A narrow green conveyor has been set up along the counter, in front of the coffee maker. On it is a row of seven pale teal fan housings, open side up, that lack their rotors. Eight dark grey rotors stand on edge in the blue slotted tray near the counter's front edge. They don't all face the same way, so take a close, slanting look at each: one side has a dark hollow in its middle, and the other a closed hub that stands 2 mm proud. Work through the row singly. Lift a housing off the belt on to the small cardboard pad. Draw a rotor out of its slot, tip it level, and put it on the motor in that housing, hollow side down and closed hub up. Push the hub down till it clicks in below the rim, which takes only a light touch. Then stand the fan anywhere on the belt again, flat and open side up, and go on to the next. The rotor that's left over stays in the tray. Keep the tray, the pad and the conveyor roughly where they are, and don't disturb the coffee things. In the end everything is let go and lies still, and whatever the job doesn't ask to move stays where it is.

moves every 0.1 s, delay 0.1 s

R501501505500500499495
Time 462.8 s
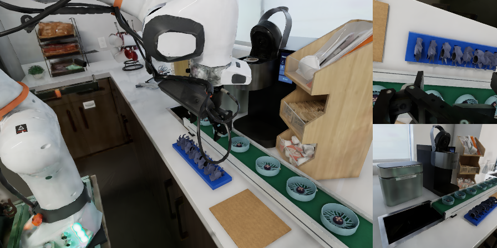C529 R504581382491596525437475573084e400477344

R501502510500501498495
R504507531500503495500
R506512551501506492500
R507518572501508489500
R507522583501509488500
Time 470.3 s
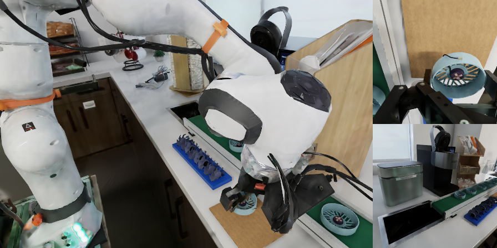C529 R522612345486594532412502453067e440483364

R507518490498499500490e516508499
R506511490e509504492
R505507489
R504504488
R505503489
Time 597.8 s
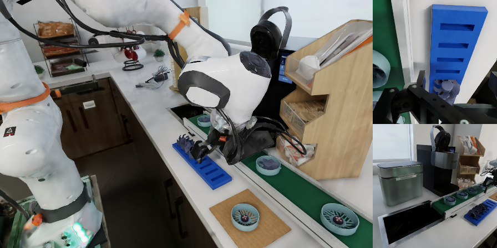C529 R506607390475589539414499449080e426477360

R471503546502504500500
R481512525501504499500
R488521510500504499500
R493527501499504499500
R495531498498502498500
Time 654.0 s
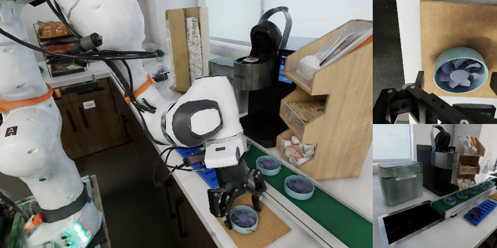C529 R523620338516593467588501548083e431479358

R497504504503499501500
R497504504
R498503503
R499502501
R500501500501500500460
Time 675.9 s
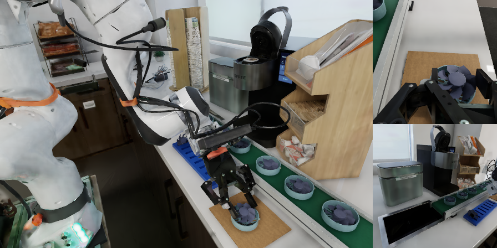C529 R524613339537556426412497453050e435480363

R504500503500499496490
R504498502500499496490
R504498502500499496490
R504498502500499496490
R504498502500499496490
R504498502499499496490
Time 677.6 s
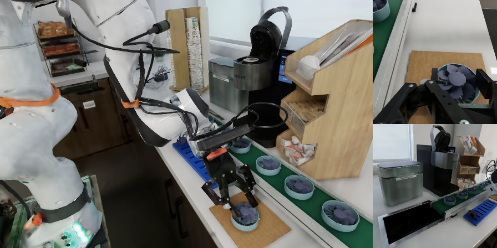C529 R525614340540554426412500452054e436481363

R500501498500500501507
R500498498
R500495498
R500489498502500501500
R500484498503500502500
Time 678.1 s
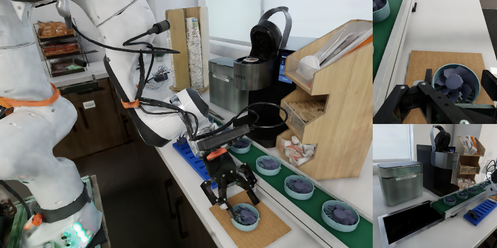C529 R525614340540554426412500452064e435481363

R500485499511500507500
R499488499520500512500
R499491499529500516460
R501491498535499518460
R503491499538499519460
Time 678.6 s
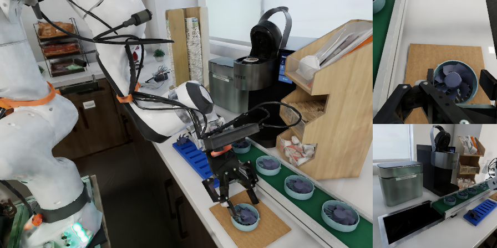C529 R524613340531572437411498454056e430479361

R504491501535498517460
R506491502528497512467
R507493504527497511477
R507494504521497507486
R508495503526497509500
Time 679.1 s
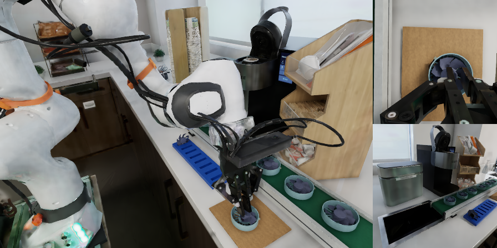C529 R523613340511595471411496454010e425477358

R508496502524498509500
R508496501524498510500
R510499500517498507500
R509502500510498503500
R507506500506498501500
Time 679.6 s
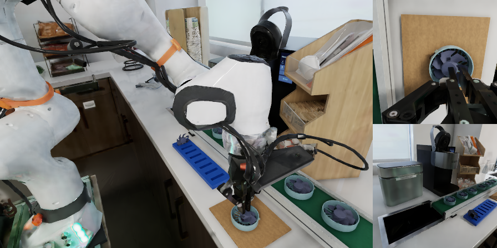C529 R523612341500600496411498454008e428478357

R504507501504498500500
R504507500503498499500
R505507499503499499500
R503508499502499498500
R502509499502499497500
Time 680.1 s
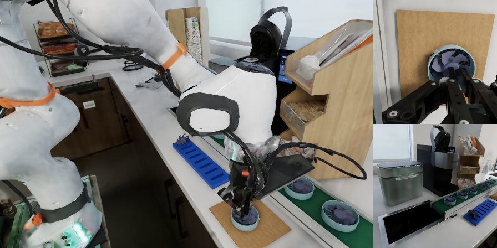C529 R522616342497600498412496453008e430479356

R501508499502499497500
R500507500502499497500
R499507500502499497500
R499507499502499497500
R499507500502499497500
R499507500502499497500
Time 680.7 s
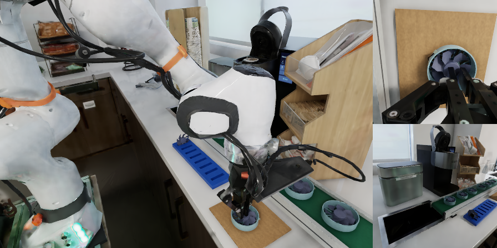C529 R522617342497600498412497453008e431479356

R499507499502499497500
R499507499502499497500
R501502499502499498500
R502497499502499498500
R505488499502499498500
R507479498502499498500
R507480498505499499540
R507482499507499500540
R508488498514499502540
R509494497519498504540
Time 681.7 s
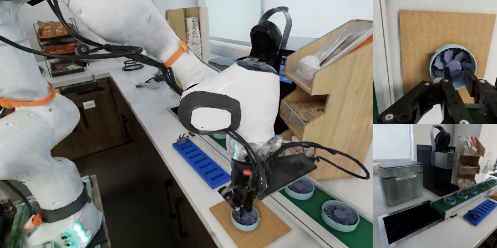C529 R523614342496600501412497453025e431479355

R512498496522498505540
R516502495523499506540
R516503496519499504535
R516502497514499502526
R514500498509498500517
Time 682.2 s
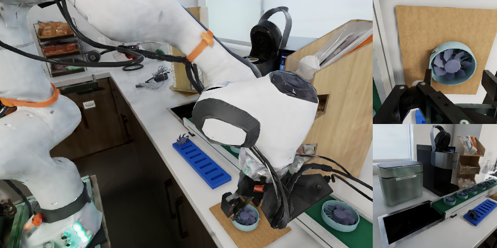C529 R523614341488597523412500453070e436481352

R512497500506498498508
R511495500504499497500
R509494500504499497500
R508494500504499497500
R506495499503499498500
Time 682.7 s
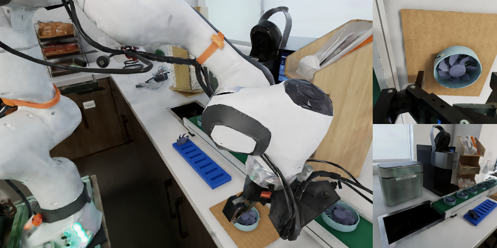C529 R525615342487595527412502452083e439483351

R504498498
R502500498
hold
hold
hold
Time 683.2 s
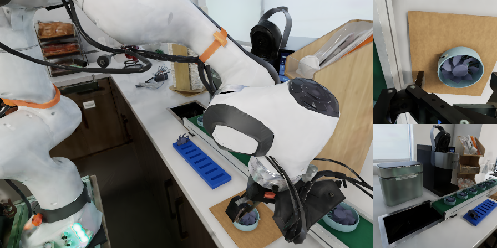C529 R526614341488595529413504452083e440483350

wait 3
R499501501
R498502501
R496507501500501502500
R493513502500501503500
R491517502500501504500
R490520502500501505500
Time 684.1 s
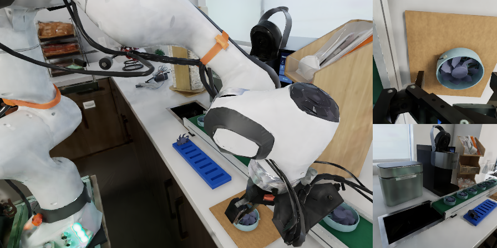C529 R525616341487595530412503452083e441483350

R491516502500501504500
R494512501
R497506500
R499502500
hold
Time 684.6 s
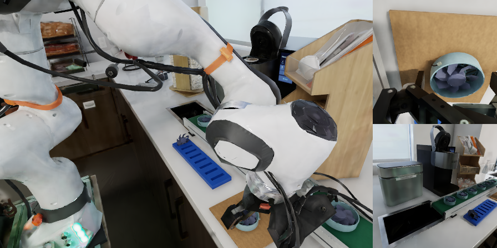C529 R523621342483594531412500452083e444485349

hold
hold
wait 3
R500500499499500500460
R500500499499500500460
R500500499499500500460
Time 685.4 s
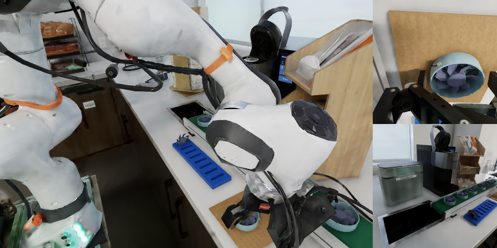C529 R523621342483594531412500452074e444485349

R499500499499500500460
R499495499499499500460
R499489499499499500460
R499466499499499500460
R498445499
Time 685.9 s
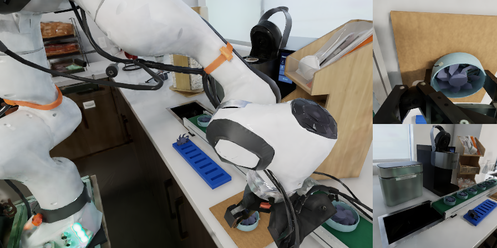C529 R524620342484594530412500453065e443485349

R503432496500505501490
R507429492500510501490
R526449480500526501490
R543470469501540501490
R560489460502552501490
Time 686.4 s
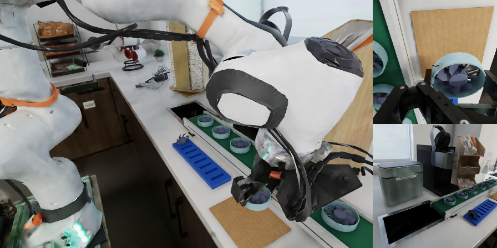C529 R529599338490595530405500467065e436481351

R573500455503560501490
R582507451503563501490
R586509451504565501490
R588509451504565500490
R588508451503564500490
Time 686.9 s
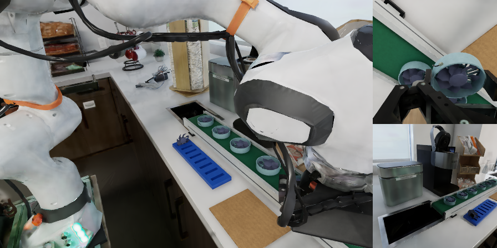C529 R554596320515595528410501544065e444486347

R577511461503554500490
R568513470503544499490
R555525485502528498490
R545535495502515498490
R530535500502507499490
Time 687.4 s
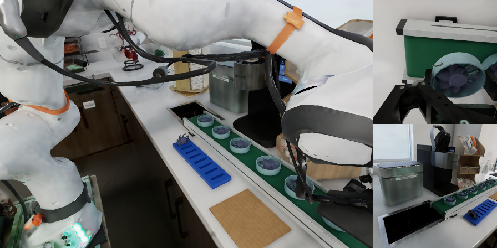C529 R578599308530594515450502587065e457495345

R519531500502504500490
R511523499
R506517499
R504512499
R504509500502500500490
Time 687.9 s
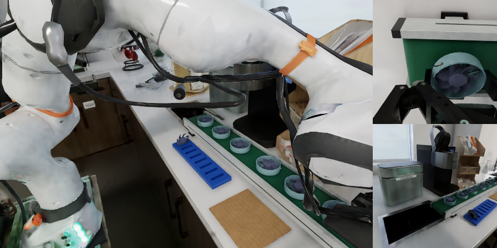C529 R582608308530594514454502589065e463501345

R503508500
R504507500
R503506500
R504506500
R503506500
R503506500
R502504500
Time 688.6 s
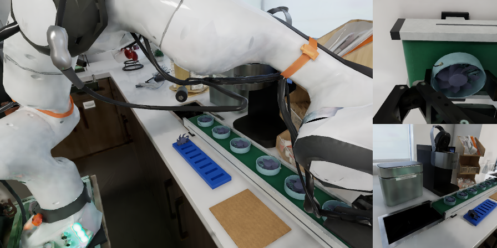C529 R583609308530594514455501589065e464501344

hold
hold
R499498501
R498499502
R499499502
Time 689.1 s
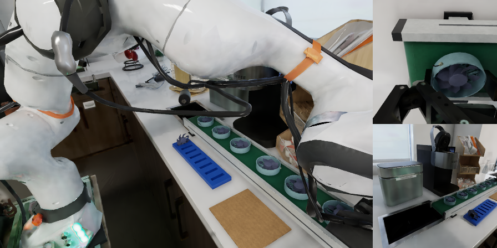C529 R583610308530594515455500589065e465503344

R499499502
R499499502
hold
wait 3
R498500500500501500515
R498500500500501501515
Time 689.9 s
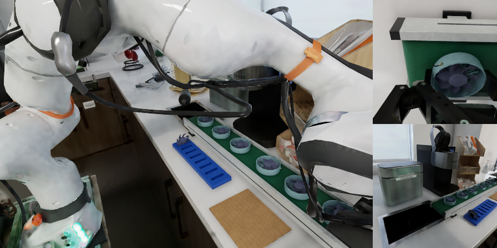C529 R583610308530594516454500589065e465503344

R498500500500501501515
R498501500500501500508
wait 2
R499495500
R499490500
R497474499
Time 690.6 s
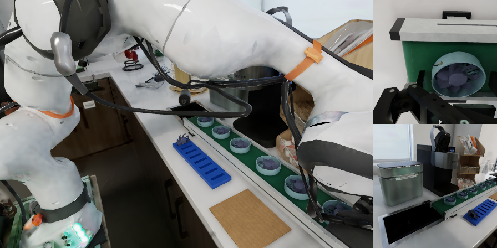C529 R583610308530594516454500589080e464502344

R495460498
R487450494
R480445490
R474448487
R471452487498501503500
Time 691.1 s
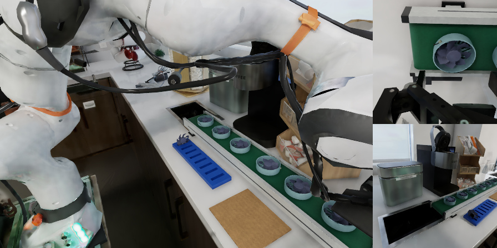C529 R582595307532593517454500589080e460497344

R474467490498501503500
R479480494498501503500
R485493497498501503500
R489501498498501503500
R491503498498501503500
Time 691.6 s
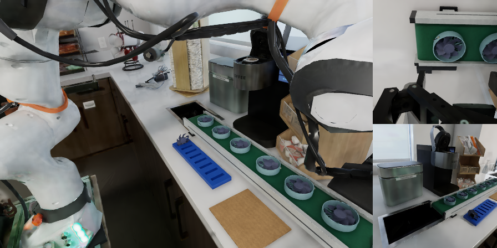C529 R577583305532593518454499589080e453492345

R492503498498501503500
R493502497498501502500
R494501497498501502500
R495500498
R496499499
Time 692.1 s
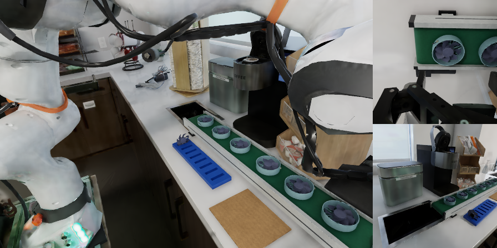C529 R576584304531594517454499589080e453491345

R498499500
hold
hold
hold
hold
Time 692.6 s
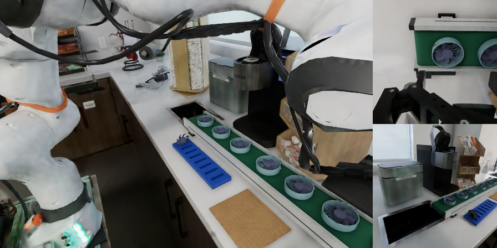C529 R575584304530594516455499589080e452491345

hold
hold
hold
hold
hold
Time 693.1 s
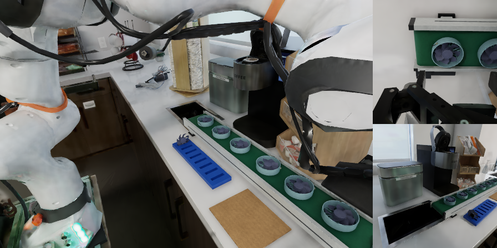C529 R575584304530594516455499589080e452491345

hold
hold
hold
hold
hold
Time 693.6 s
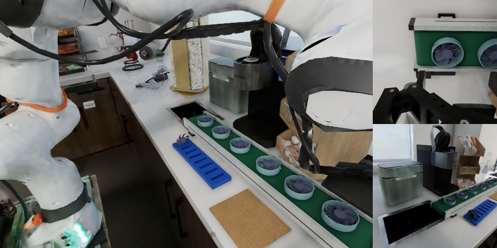C529 R575584304530594516455499589080e452491345

hold
hold
hold
hold
hold
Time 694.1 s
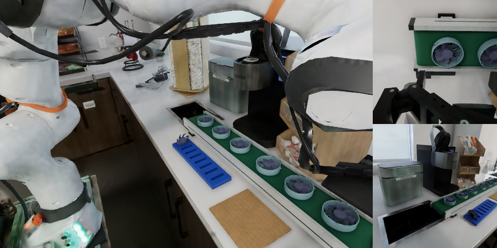C529 R575584304530594516455499589080e452491345

done
